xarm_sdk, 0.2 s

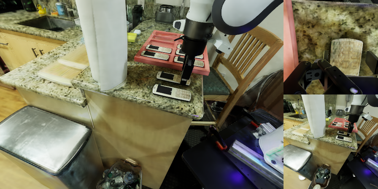R 352 231 19, 1 0 -100, -71 70 -1, 66. Camera 31 608 335, 64 -38 -66, -46 -88 6
arm.set_servo_cartesian([352.0, 230.7, 19.3, -179.6, 0.3, -134.4])
arm.set_gripper_position(642)

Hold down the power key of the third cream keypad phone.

arm.set_servo_cartesian([341.8, 244.0, 42.1, -179.9, -0.3, -134.4])
arm.set_gripper_position(659)
